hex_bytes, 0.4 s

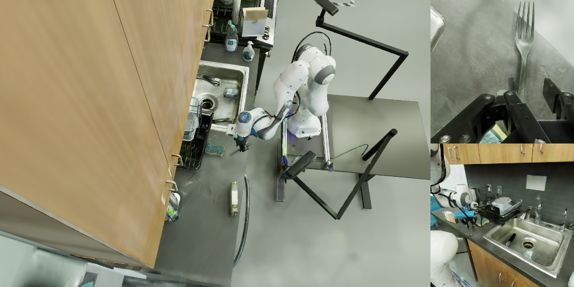R 157 1686 828, 1 100 0, 50 0 -87, 37. Camera 1856, 1 89 45, 100 -1 0

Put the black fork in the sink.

8057F98868067FF7DD97E
